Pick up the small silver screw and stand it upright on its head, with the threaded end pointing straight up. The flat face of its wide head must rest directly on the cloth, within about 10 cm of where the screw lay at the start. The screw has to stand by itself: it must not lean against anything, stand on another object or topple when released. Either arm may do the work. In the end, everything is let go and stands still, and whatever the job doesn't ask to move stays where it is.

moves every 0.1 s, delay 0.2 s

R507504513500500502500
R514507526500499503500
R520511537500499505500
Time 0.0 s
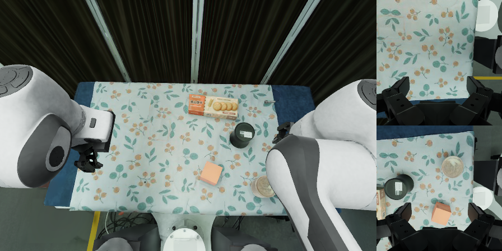C567 R564641284498600499494499400085e559555167 L439642289502600497498497400085e434555173

R518511532499499504500
R520513535498499505494
R520514538498498506494
R522514544499498507500
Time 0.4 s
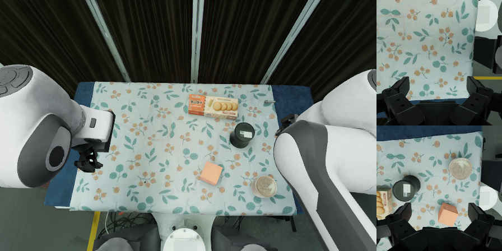C567 R568642291495600501494500400084e560552175 L439642289502600497498497400085e434555173

R517512535499499506500
R517514537499499506500
R517515539499499506500
R520516544499498507500
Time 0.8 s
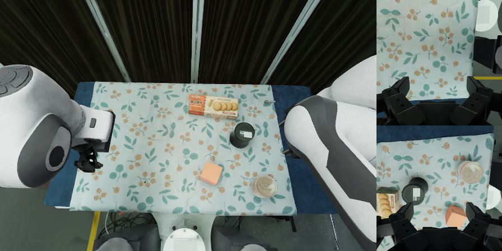C567 R574645301490600500495500400079e562549187 L439642289502600497498497400085e434555173

R516513535499498506500
R517515537499498506493
R517516540499498506493
R519518544500498507500
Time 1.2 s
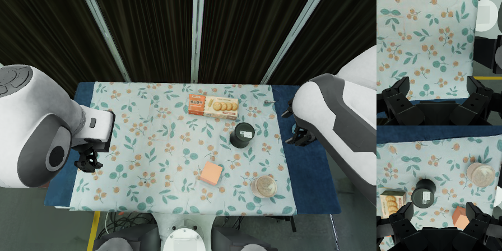C567 R579649310485599499496499400078e564547200 L439642289502600497498497400085e434555173

R515515536500499506500
R516518537500499506500
R517519539500498507500
R520520544500498508500
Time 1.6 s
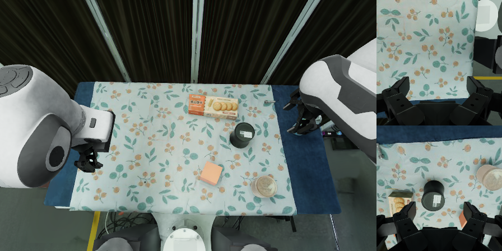C567 R583652320480598499497498400072e565548212 L439642289502600497498497400085e434555173

R516517535499498506500
R518519535498498506492
R517520536498498508492
R519521539498498510495
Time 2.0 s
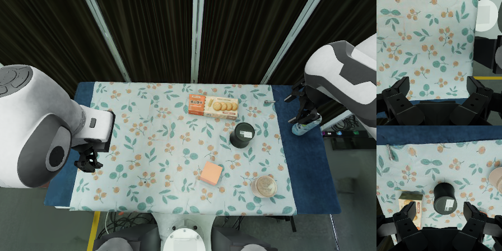C567 R588656330475597500498500400071e567550225 L439642289502600497498497400085e434555173

R516517530498498508500
R517520531498497508496
R516522534498497509500
R517524539498497511500
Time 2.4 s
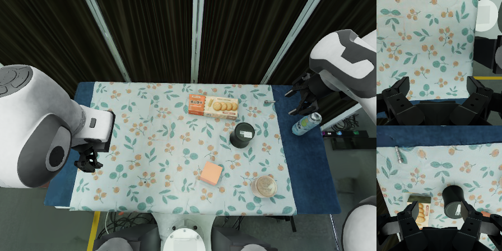C567 R592661339469595500499499400064e569555237 L439642289502600497498497400085e434555173

R514520531499498509500
R514524532499497509495
R513526534499497510495
R513528538499497512500
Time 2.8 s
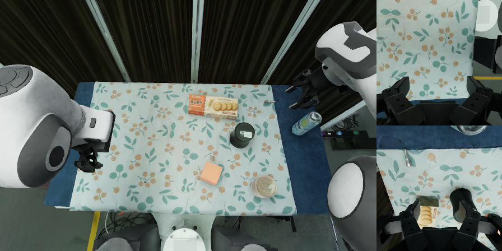C567 R597667348463593499500499400059e572562248 L439642289502600497498497400085e434555173

R511523530499497510500
R511527530499497511494
R510530531499497512494
R511534535500496514500
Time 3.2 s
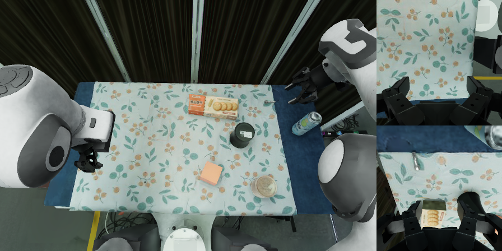C567 R600673355456590498502498400053e577571258 L439642289502600497498497400085e434555173

R511540535500496516500
R510546533500496516500
R509546530500496516500
R506536524501497513500
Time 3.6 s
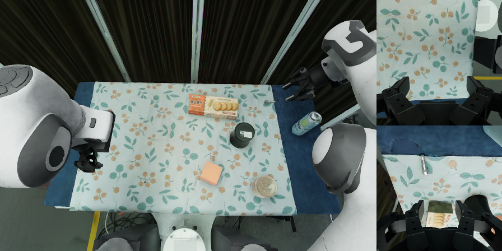C567 R603682363447585496504498400048e584583267 L439642289502600497498497400085e434555173

R503530520501497512500
R500524515501497511500
R499520512501497510500
R499518510501498509500
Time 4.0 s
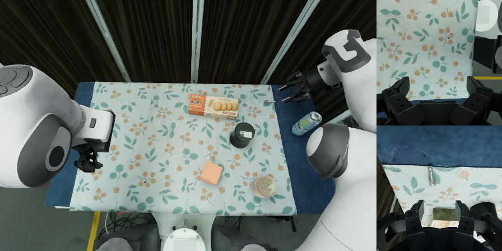C567 R604694368438578494507498400048e591600273 L439642289502600497498497400085e434555173

R499517508501498508500
R499514507501499507500
R499512506501499507500
R499510505501499507500
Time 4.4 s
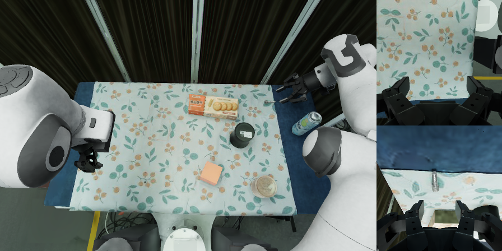C567 R604699370434575493509498400048e594609275 L439642289502600497498497400085e434555173

R499510505501499506500
R499510504501499506500
R499507504501500505500
R499505503501500505500
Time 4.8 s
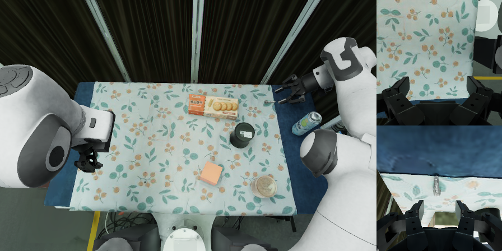C567 R604702371432573492510499400048e596615276 L439642289502600497498497400085e434555173

R499502502501500504500
R499500502501500504500
R498499501500500504500
R498500501500500504500
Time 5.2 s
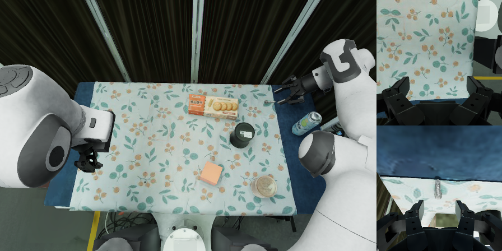C567 R604704371431572493510499400048e597618276 L439642289502600497498497400085e434555173

R499501501500500503500
R500502501
hold
hold
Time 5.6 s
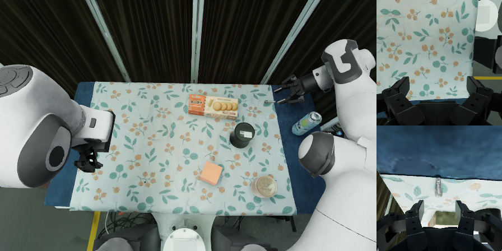C567 R604703371429570493510500401048e597620276 L439642289502600497498497400085e434555173

hold
hold
hold
hold
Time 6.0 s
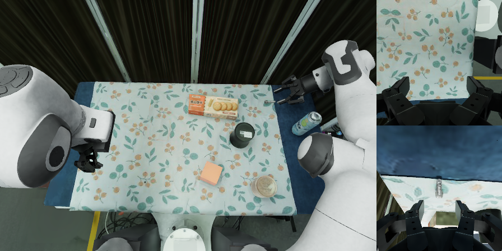C567 R604704372428569493510500401048e598622276 L439642289502600497498497400085e434555173

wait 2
R497507499
R495513499
R494517499500499500500
R494519500
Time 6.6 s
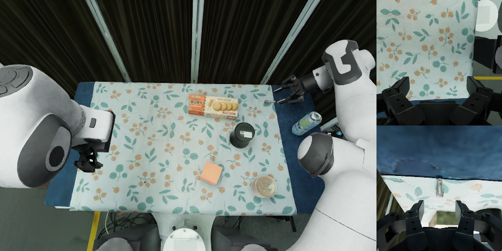C567 R604704372428569493510500400048e598622276 L439642289502600497498497400085e434555173

R495518501
R497516503502498498500
R498514504502498498500
R499512505503498498500
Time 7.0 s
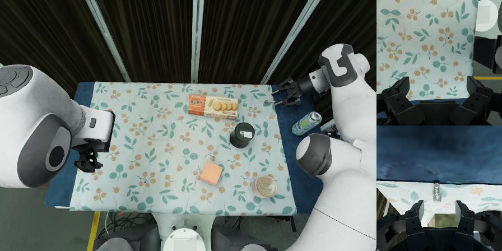C567 R602708370427568491510498401048e597624276 L439642289502600497498497400085e434555173

R500512505503498497500
R500512504503499497500
R501511505503499497500
R501509505503499497500e498504501
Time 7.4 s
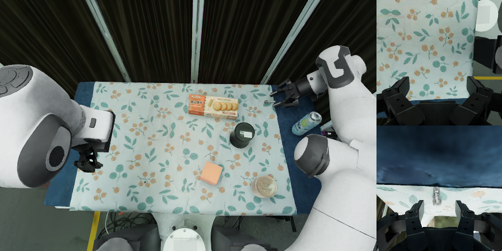C567 R601710370427568491511498401048e597626276 L439642289502600497498497400085e434555173

R502508505503499497500
R502507505503499497500
R502507505503499497460
R502507505503499497460
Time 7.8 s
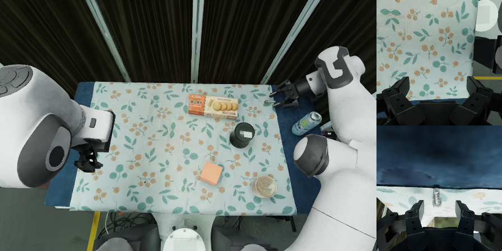C567 R600710370427567491511498401048e597626276 L439642289502600497498497400085e434555173

R502507503502499498460
R501505501501499498464
R502503500501499499473
R502501500500499499482
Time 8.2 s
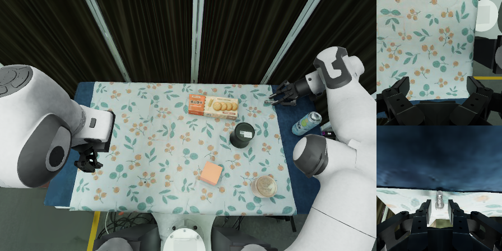C567 R600712371428569492511500401022e597626276 L439642289502600497498497400085e434555173

R502500499500499499490
R501500499500499499490
R501501499500500500490
hold
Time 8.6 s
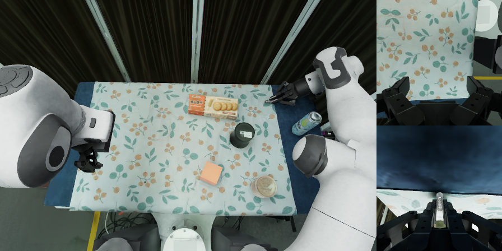C567 R601712372428569492512500401010e597626276 L439642289502600497498497400085e434555173

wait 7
R500494499500500492490
R500487499501500484490
R498483498502500476490
R494479494501499473490
R491477487501499472490
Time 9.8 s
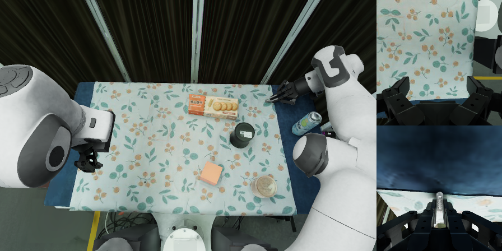C567 R602712374434574494511502401010e594622277 L439642289502600497498497400085e434555173

R490475482500500473490
R491476479500501474490
R492477477500503474490
R492479477501504474490
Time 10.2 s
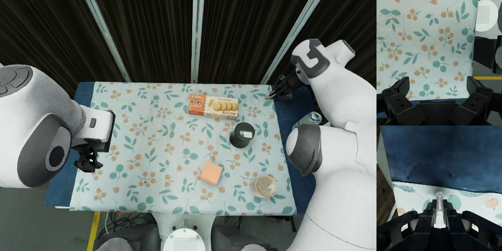C567 R600709377458591496514502401010e583605278 L439642289502600497498497400085e434555173

R491481478501504474490
R491482478501504474490
R491483479502504475490
R493485480502504475490
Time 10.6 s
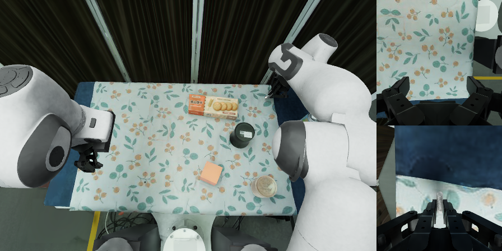C567 R598707376485599499516501401010e569593276 L439642289502600497498497400085e434555173

R494486481503505475490
R496487482503505474490
R496488483504505474490
R497489484504505475490
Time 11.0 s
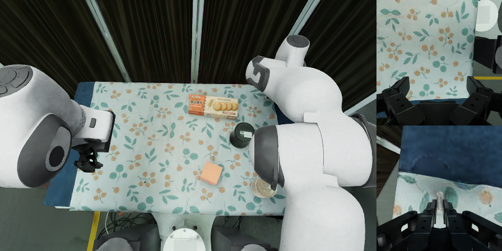C567 R595705375512599502516500401010e556588274 L439642289502600497498497400085e434555173

R499491486504505475490
R502494488505505474490
R505497491505505473490
R507499493506504473490e451523494
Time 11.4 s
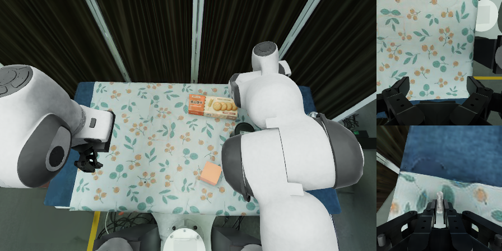C567 R591704373538593505516498401010e541588271 L439642289502600497498497400085e434555173

R508499494506504472490e452529494
R510499496506504472490
R512498497507504472490
R512498498506504480490
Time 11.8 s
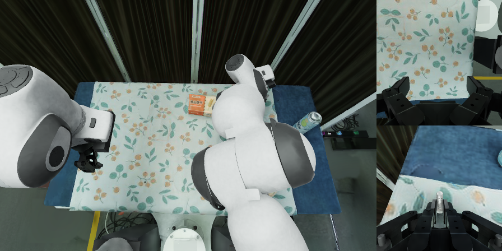C567 R589705372561579508516497401010e527594270 L439642289502600497498497400085e434555173

R513497499505504487490
R513496501504504493490
R514496501504505496490
R513496500503505497490
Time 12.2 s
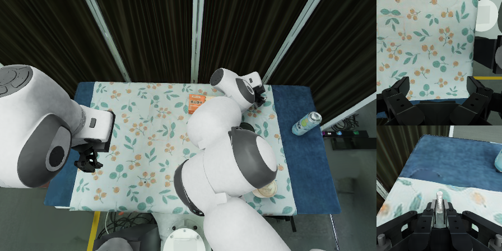C567 R589708371574567511517497401010e518603268 L439642289502600497498497400085e434555173

R511496499503505498490
R510496498503505499490
R510496498503505499490
R510496497503505499490
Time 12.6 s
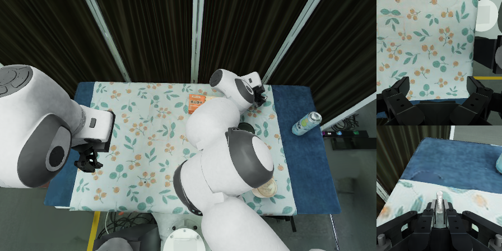C567 R589709371575565511517497401010e517605268 L439642289502600497498497400085e434555173

R510496497503505499490
R509496498502505499490
R507496498501503499490
R503496499
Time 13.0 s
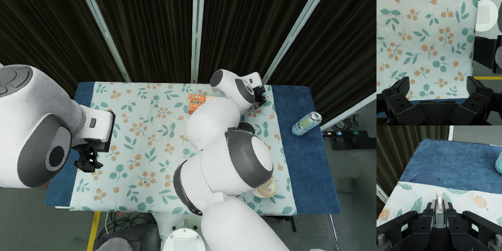C567 R591709371576565511515499401010e517605269 L439642289502600497498497400085e434555173

R500495500
R498496500
R498497500
R497499499
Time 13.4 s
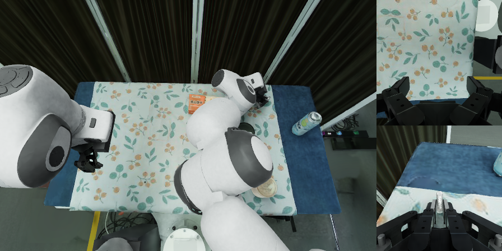C567 R593708371576564510513500401010e517606269 L439642289502600497498497400085e434555173

R498499499
R498500498
R498500498
R499499498
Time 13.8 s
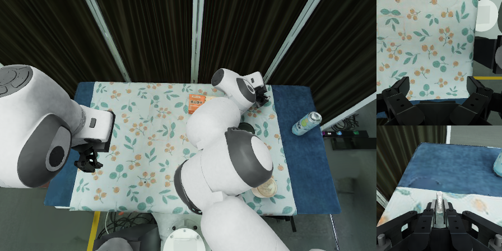C567 R592708371576564510513500401010e517606269 L439642289502600497498497400085e434555173

R499499498
R499499498
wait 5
R500501498
R500504498
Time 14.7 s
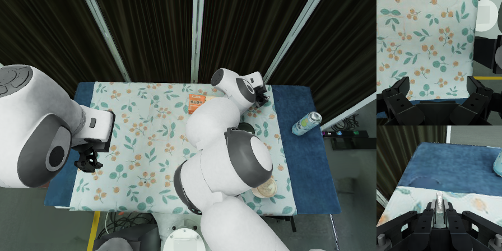C567 R592708371576564510513500401010e517606269 L439642289502600497498497400085e434555173

R500503499
R499503499
R499503500500500501518
R499503500500500501518
R499503500500500501517
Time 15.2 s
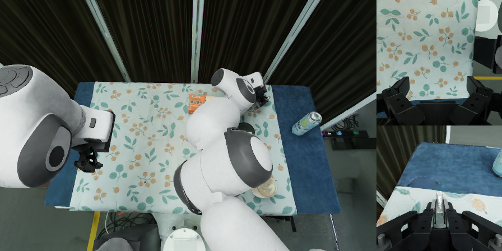C567 R592708371576564509513499401010e517606269 L439642289502600497498497400085e434555173

R499503500500500501509
R499503500
R499503500
R499503500
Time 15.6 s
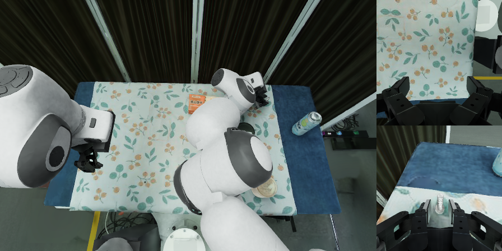C567 R592708371576564509512499401028e517606269 L439642289502600497498497400085e434555173

R499502500
hold
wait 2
R494488500501500500516
R486474499501500500516
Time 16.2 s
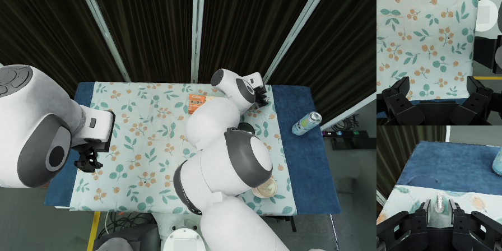C567 R592708371576564509513499401028e517605269 L439642289502600497498497400085e434555173

R477458498501500500513
R470444495500500499505
R477453493
R486469492
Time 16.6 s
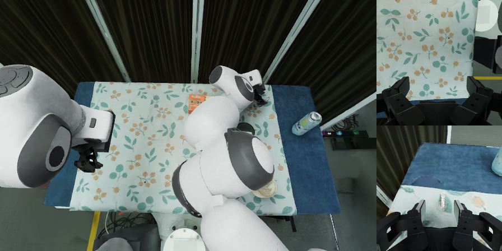C567 R588703372575565510513501401044e516602267 L439642289502600497498497400085e434555173

R497485492
R505493493
R507495495499500497500
R504495498500500497500
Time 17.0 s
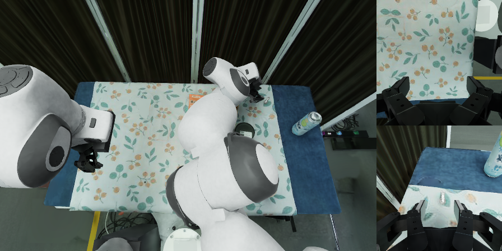C567 R582694371574566510512501401044e515596263 L439642289502600497498497400085e434555173

R501494501
R498495502
R498497502
hold
